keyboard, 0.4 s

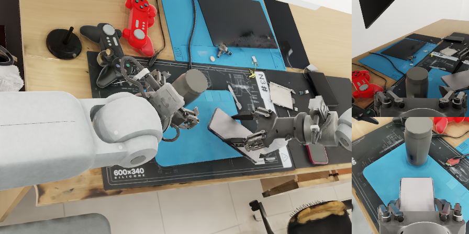R 529 652 358, -46 86 21, 41 0 91, 77. L 341 568 372, 61 46 64, 73 0 -69, 88. Camera 716, 45 78 43, 87 -50 0

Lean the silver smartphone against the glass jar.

R> r1 x42
